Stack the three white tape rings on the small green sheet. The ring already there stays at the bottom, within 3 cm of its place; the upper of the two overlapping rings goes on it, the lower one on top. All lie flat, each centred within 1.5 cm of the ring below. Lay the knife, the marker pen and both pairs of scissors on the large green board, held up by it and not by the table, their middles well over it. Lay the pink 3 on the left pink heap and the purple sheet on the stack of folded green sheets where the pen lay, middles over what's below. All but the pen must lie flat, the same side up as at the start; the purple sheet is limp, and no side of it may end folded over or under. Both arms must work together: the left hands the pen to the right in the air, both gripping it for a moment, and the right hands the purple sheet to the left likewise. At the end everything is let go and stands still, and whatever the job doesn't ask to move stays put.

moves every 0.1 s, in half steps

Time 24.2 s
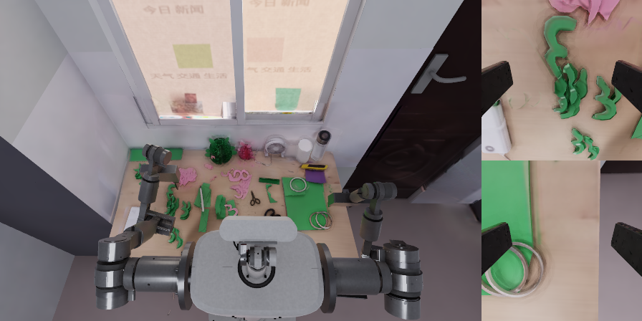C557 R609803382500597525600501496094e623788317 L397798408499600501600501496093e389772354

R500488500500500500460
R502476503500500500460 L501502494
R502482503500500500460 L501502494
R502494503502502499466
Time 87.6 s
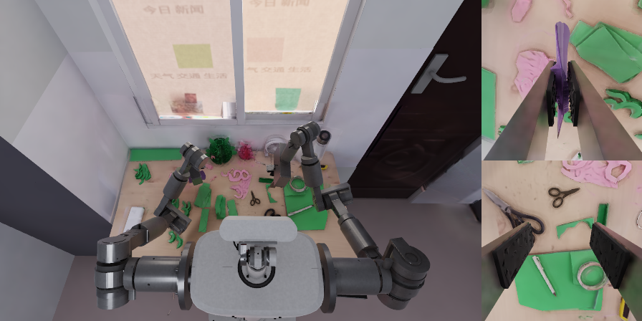C557 R526768397479598501507501600053e574752363 L434789420494598520532521408008e408767361

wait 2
L502510493
L504520486
L506524482
L506522482
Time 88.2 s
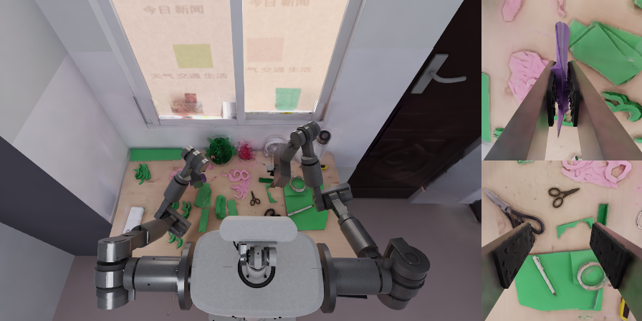C557 R526768397479598501507501600053e574752363 L435792417494598520531521407008e408770358

L505522483
L505522483e487512490
L505522483e484512490
L504516489
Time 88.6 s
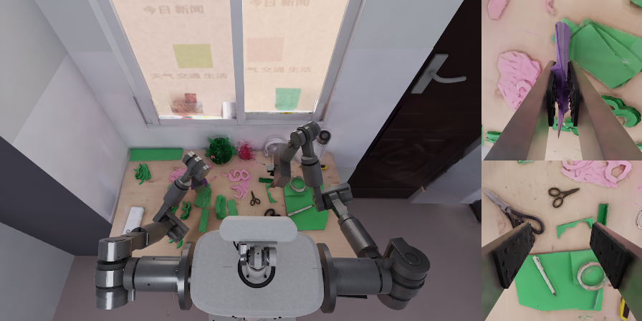C557 R526768397479598501507501600053e574752363 L435797414494598520532521408008e406773355

L506514488
L506516482
L505518481
L505520481
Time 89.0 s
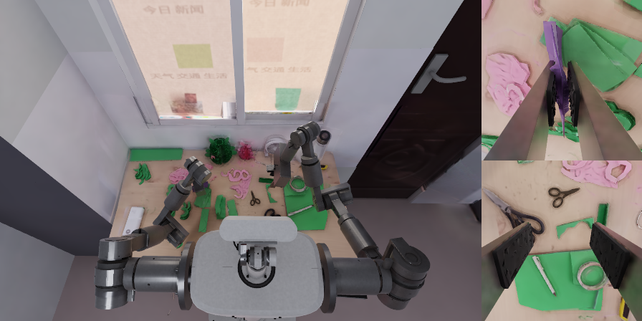C557 R526768397479598501507501600053e574752363 L437800410494598520531521407008e406776352

L507520479
L507518479
L508518481
L506514488
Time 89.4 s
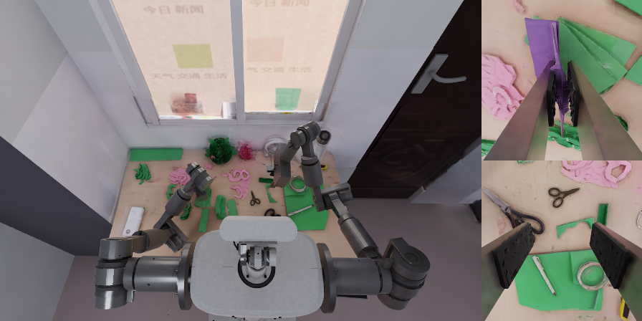C557 R526768397479598501507501600053e574752363 L438804406494598520531521407008e406779348

L504514486e489506493
L505518483e490508490
L505520481
L506520482
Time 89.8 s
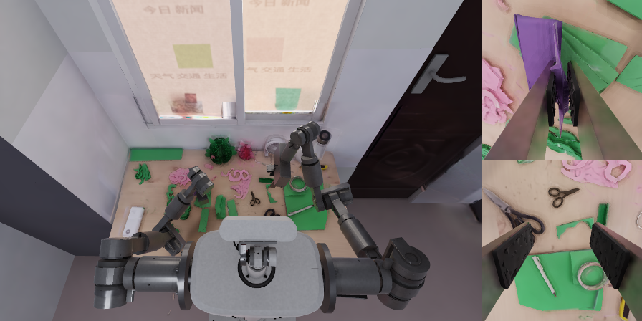C557 R526768397479598501507501600053e574752363 L439807403494598520531521407008e405780346

L506522482
L506522482
L505520481
L504512486
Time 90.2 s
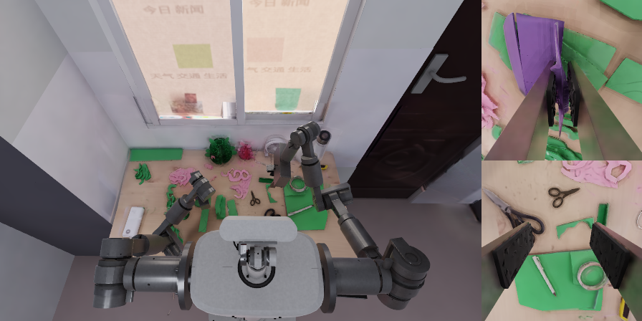C557 R526768397479598501507501600053e574752363 L441812399494598520531521407008e405783341

L502506496500500500520
L500502500500500500520
L500500500500500500508
hold
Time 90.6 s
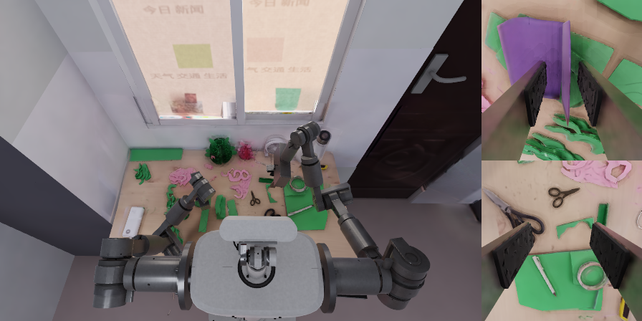C557 R526768397479598501507501600053e574752363 L441812399494598520531521407027e405784341

hold
hold
L500488497
L502476493
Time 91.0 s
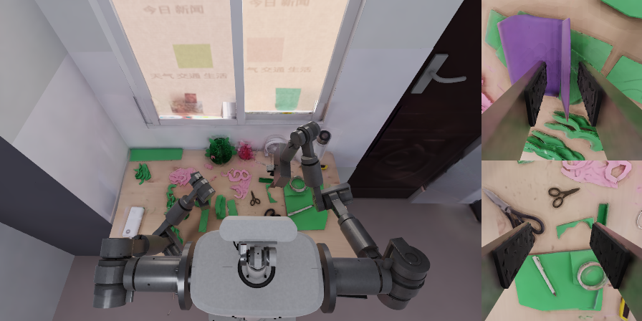C557 R526768397479598501507501600053e574752363 L440812398494598520531521407027e405784341

L503472495
L503472495
L502482496
L502482496
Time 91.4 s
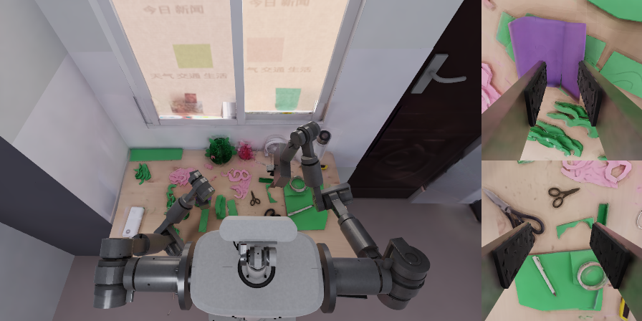C557 R526768397479598501507501600053e574752363 L440807397493598520532521408027e407782343

L503476495
L503472495
L503472495
L503482498e498488517
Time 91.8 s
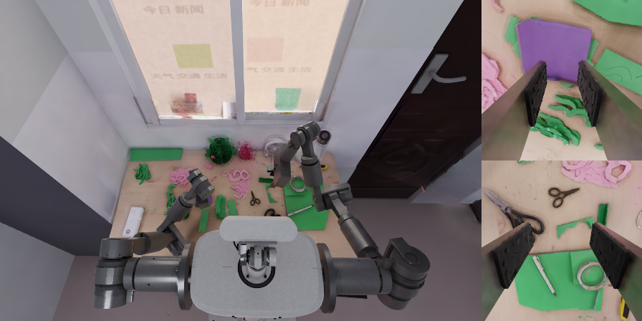C557 R526768397479598501507501600053e574752363 L441801396494598520532521408027e409780345

L502492499e491492512
hold
hold
hold
R494520489502492496500e498514491
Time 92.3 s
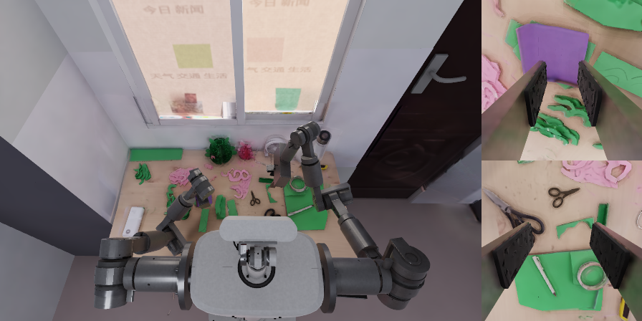C557 R526769397480598501506500600053e574753361 L442800396494598520532521407027e409780347

R481574456506468488500e497544467
R468630414508440478500e496578440
R458660375506422475500e494594418
R456660354503414478500e497592408
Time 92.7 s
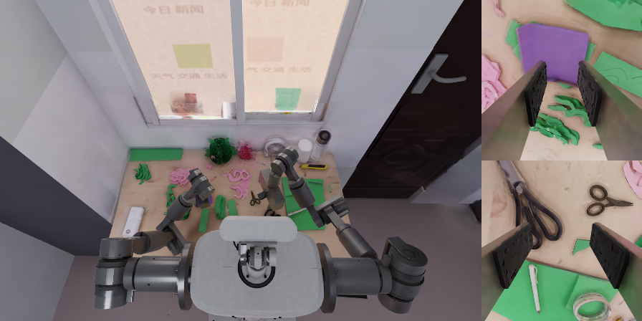C557 R519796377495600501459497591053e574767350 L442800396494598520532521407027e409780347

R464632358500424484500e497576416
R478582400498452491500e500548442
R491530459498482497500e500518477
R499506493
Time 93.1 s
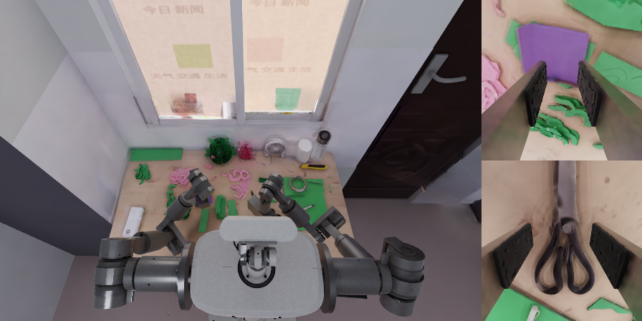C557 R515811360500600499434501575053e573776339 L442800396494598520532521408027e409780347

hold
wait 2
R500510503
R499522506
R502528506
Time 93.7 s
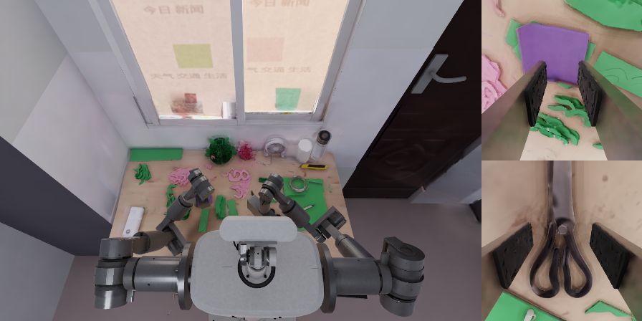C557 R515812361499600499434500575053e574777339 L442800396494598520532521408027e409780347

R502520503500502500500
R501518502
R500522500e517504502
R502520499e518502506
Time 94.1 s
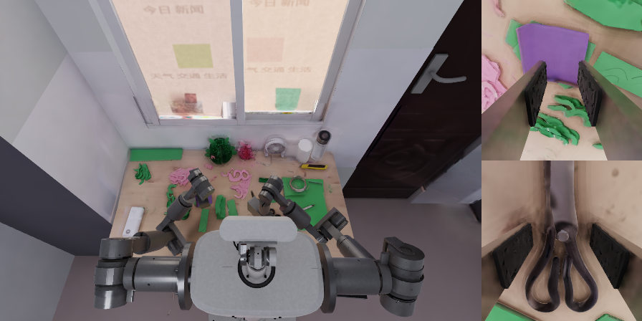C557 R515818361499600499434500575053e576778338 L442800396494598520532521408027e409780347

R503510500502500499460
R501502502500500500460
R500500500500500500467
R500500500500500500471
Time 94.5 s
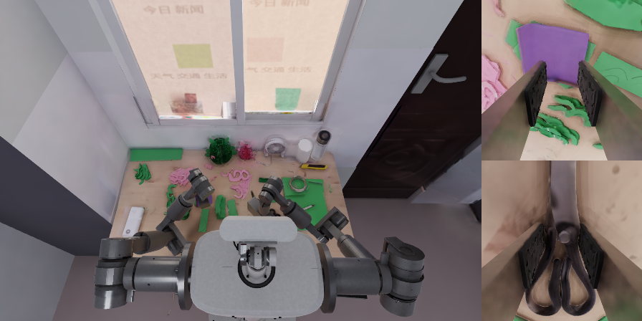C557 R515819362499600500434500575031e577778339 L442800396494598520532521408027e409780347

R500500500500500500471
R500500500500500500471
R500488500
R500476500
R500472500
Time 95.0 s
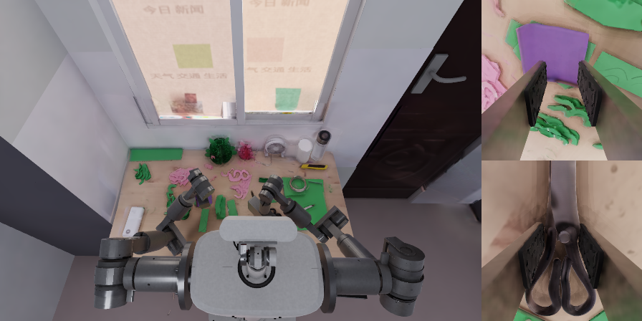C557 R515816362500600499434500575031e576777340 L442800396494598520532521408027e409780347

R499472498
R500472500
R498472501
R498472501e500482523
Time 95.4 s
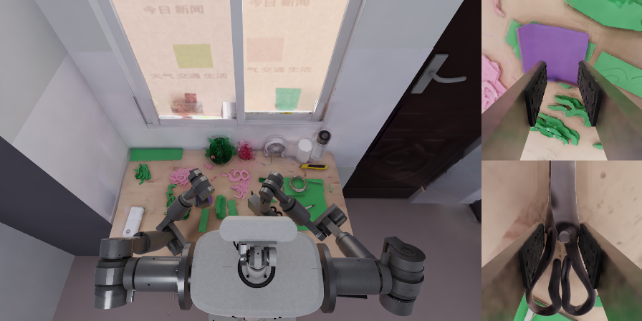C557 R515811362500600499434500575031e575775341 L442800396494598520532521408027e409780347

R500480500e506484523
R500492500
hold
hold
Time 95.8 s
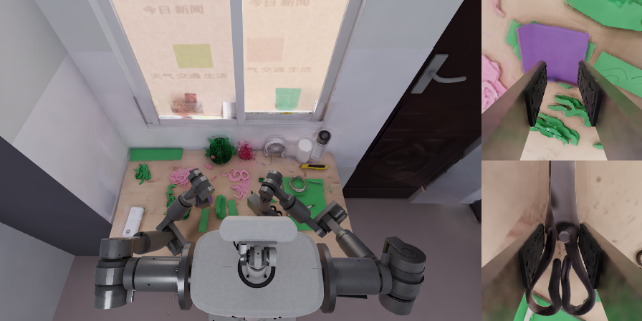C557 R515808362499600499434500575031e577773344 L442800396494598520532521408027e409780347

hold
R522502505500506500490e518506501
R575508515497522502490e566520496
R639516521495538504490e618532488
R686518519498548501490e654534476
